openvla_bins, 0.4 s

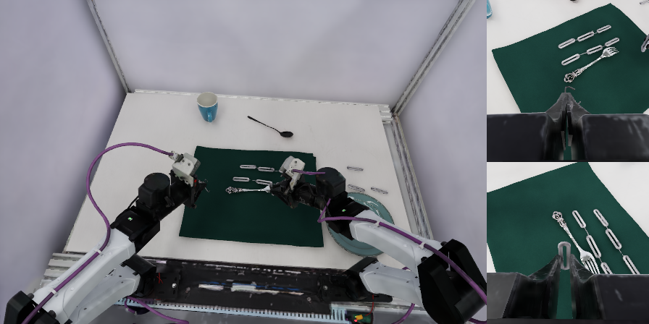R 93 81 886, -80 -26 55, 53 -73 43, 12. L -119 64 855, 56 -44 70, 82 44 -37, 1. Camera 930, 1 -55 -84

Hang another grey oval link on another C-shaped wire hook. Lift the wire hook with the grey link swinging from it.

95 129 123 140 110 151 15 153 120 126 158 144 134 0
